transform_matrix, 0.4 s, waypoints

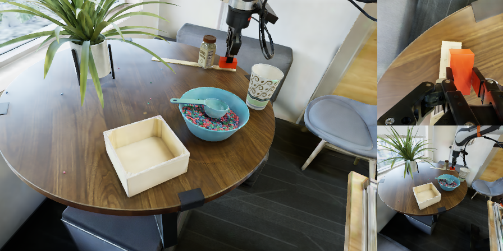R 665 -245 53, 0 -4 -100, -51 86 -4, 29. Camera 422 517 419, 32 -67 -67, -85 -51 11
matrix: -0.861 -0.508 0.003 0.665 -0.508 0.861 -0.040 -0.245 0.018 -0.036 -0.999 0.053; gripper: 0.029

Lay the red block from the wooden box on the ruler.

matrix: -0.886 -0.463 -0.005 0.673 -0.463 0.886 0.004 -0.254 0.002 0.006 -1.000 0.046; gripper: 0.000
